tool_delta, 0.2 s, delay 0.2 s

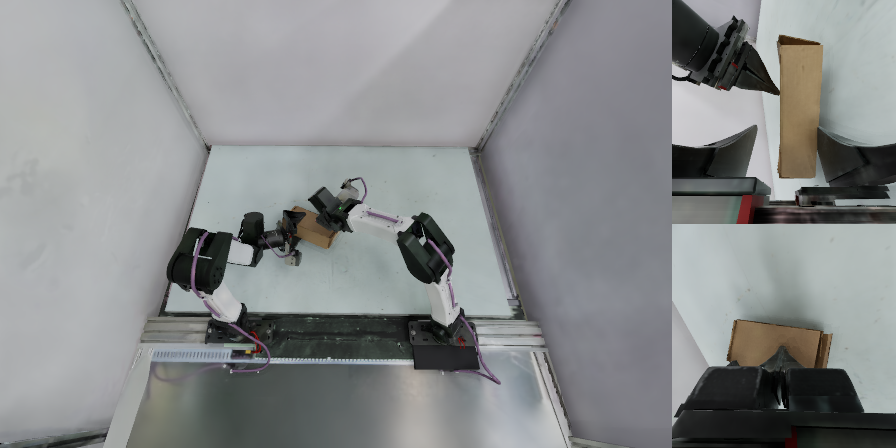R -50 906 538, -13 78 61, 82 43 -37, 0. L -127 910 517, 87 31 37, -16 91 -38, 88. Camera 985, -1 87 50, 100 1 0

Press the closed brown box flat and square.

R498505502497499499500 L502495498501500502501
